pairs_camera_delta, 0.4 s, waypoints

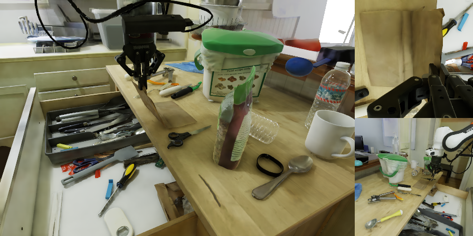R -95 -91 568, -1 87 49, -89 21 -40, 9. Camera 307, 5 -88 -48

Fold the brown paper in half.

position x=+58 y=-8 z=+30 rotation rx=+1.3 ry=+0.7 rz=-2.2 grip=-9
